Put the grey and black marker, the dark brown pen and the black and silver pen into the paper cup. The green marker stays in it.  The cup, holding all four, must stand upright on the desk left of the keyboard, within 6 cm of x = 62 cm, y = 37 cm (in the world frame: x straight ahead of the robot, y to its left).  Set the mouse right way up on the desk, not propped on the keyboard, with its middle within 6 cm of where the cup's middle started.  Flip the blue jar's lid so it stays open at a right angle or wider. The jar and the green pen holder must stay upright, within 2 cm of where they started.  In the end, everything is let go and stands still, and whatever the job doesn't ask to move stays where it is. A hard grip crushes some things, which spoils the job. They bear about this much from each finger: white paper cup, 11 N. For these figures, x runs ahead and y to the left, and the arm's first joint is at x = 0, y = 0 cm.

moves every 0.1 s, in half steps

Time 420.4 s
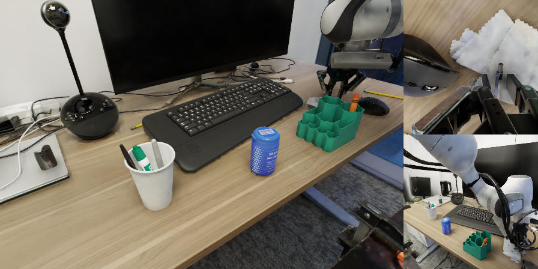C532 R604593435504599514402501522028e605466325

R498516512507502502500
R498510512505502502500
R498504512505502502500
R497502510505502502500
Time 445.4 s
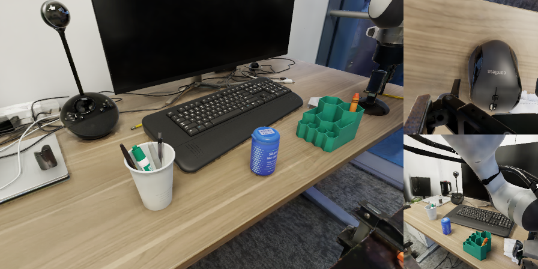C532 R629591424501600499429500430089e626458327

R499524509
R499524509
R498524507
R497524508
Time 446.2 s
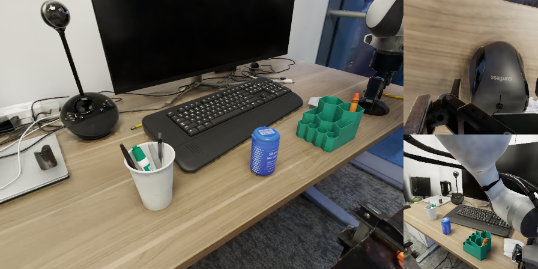C532 R629595424501600499429500430089e626461328

R498502505
R497502503
hold
hold
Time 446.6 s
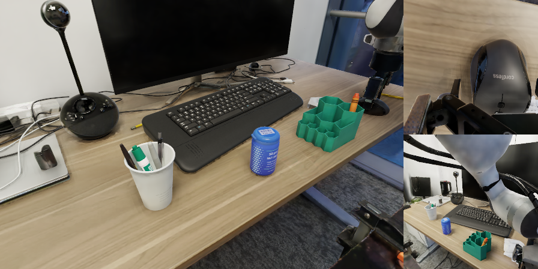C532 R629595425501600500429501430089e626462328

R498502501499502503460
R500500500499502503460
R500500500498500501460
R499500498498500501460
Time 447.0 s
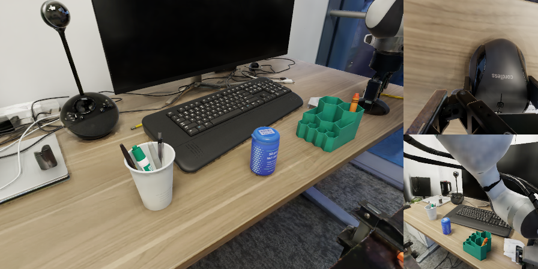C532 R629596425500600500429500430066e626462328

R499500496498500501460
R499500496498500501460
R499500496498500501460
hold
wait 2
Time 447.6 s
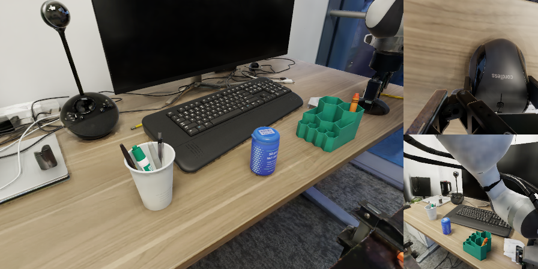C532 R629596425500600500429500430066e626462328

hold
R499472498
R499446498
R502420499
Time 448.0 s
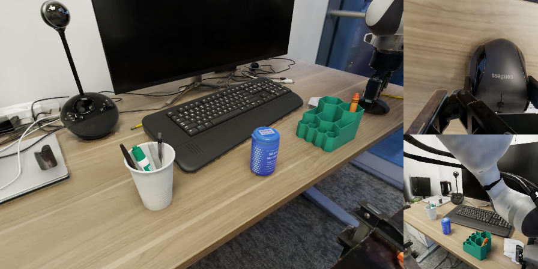C532 R629594425500600499429499430066e626461328

R501398497
R502386495
R505384490
R506414483
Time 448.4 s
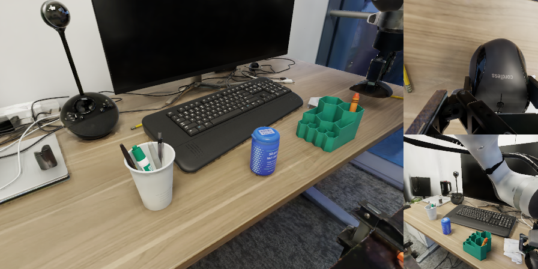C532 R628581428498600500429499430066e627455325

R508446477
R509472475
R510486477
R509490479
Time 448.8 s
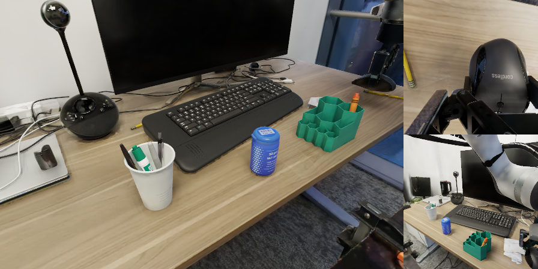C532 R628577427498600499429498430066e627452324

R509486484
R509486490
R507490495
R503496501
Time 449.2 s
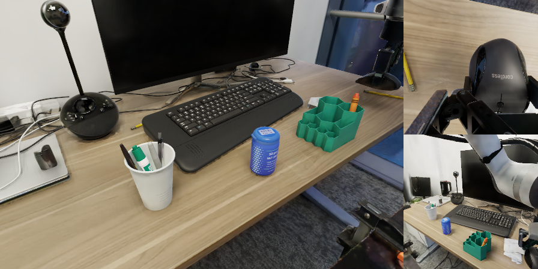C532 R629575425499600499428498430066e627450322

hold
R500506504
R500506504
R502504506
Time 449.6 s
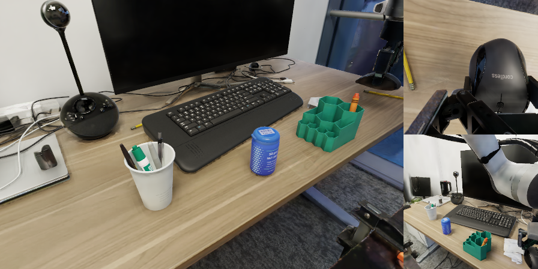C532 R629575424500600499429499429066e626449322

R502504506
R502504506
R500504504
R500504504
R500504504
R476486494500510500490
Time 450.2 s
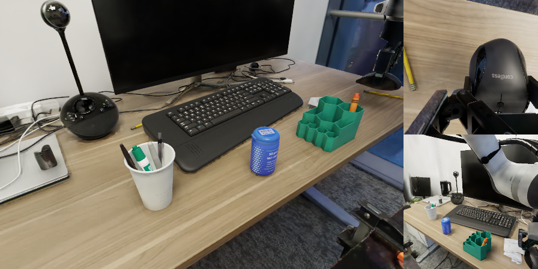C532 R629575424500600499428499430066e626449322

R454470482500518500490
R434454470500524500490
R426440458500528500490
R423434447500528500490
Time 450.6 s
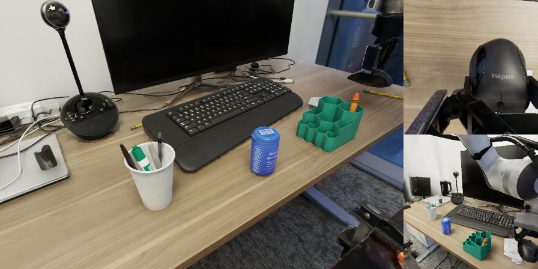C532 R620571423500600500421500439066e622446320

R427434441498530501490
R429440435498530501490
R431446435498532501490
R429454434499532503490
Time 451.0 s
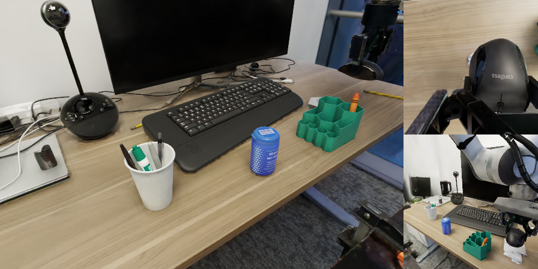C532 R609564418501600501413501451066e617439314

R426460432499532503490
R424466433499532503490
R424472433499532503490
R423478436499534503490
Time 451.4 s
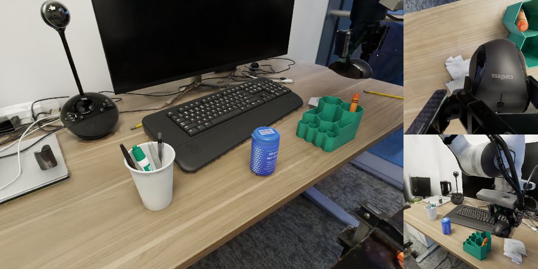C532 R596560410501600500406501466066e612435309

R423484436499534503490
R421490437499534503490
R421494437499534503490
R419496437500534504490
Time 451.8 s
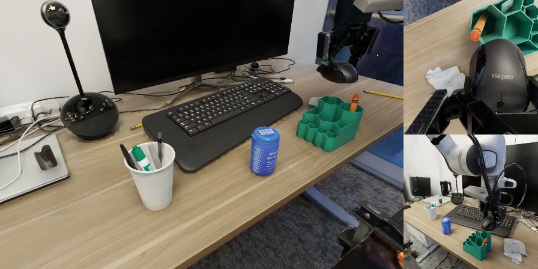C532 R584560403502600500402502482066e608432305

R419496437500534504490
R419496437500534504490
R419496437500534504490
R417496438500534504490
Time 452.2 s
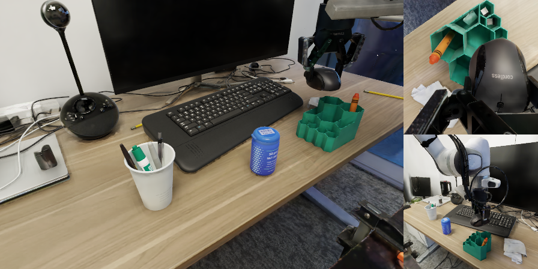C532 R571562396502600501400502498066e603431301

R418496440498534505490
R421498441498534505490
R424502444498534505490
R430512448498532505490
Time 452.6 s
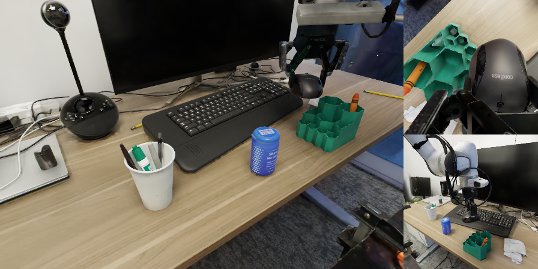C532 R559563389502600501401502514066e598431298

R436524452497530503490
R448542460499526503490
R455558468499524503490
R464576475499522503490
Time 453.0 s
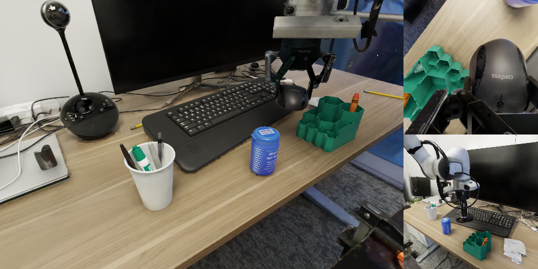C532 R550568383501600501404501527066e593433297

R471588481497520503490
R474596484497518503490
R476592488497516503490
R476570494497512503490
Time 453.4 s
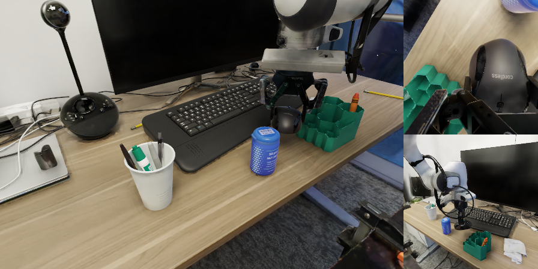C532 R549581380502600501406502534066e588439300

R475558497497508503490
R477548501498506505490
R477542501498506505490
R480534499498504505490
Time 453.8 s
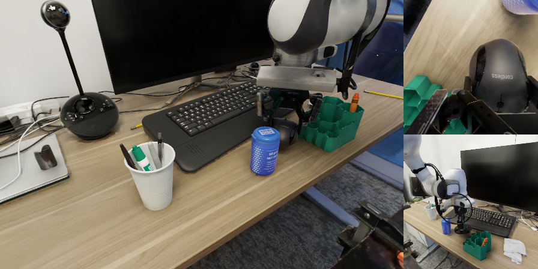C532 R548588380502600501407502536066e586444302

R483530500497504503490
R483526500497504503490
R483526500496504506490e501520519
R482526498496502506490e503520518
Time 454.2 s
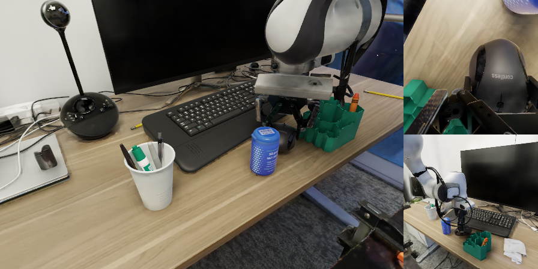C532 R547592380502600501407502537066e584446303

R484526498496502506490
R487526501495502504490
R488520503
R488514503
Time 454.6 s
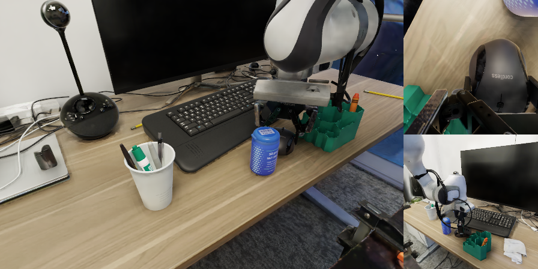C532 R547595380502600501407502536066e584448304

R488508503498502505490
R487506501498502505490
R489504500498502505490
R490504497495502504490
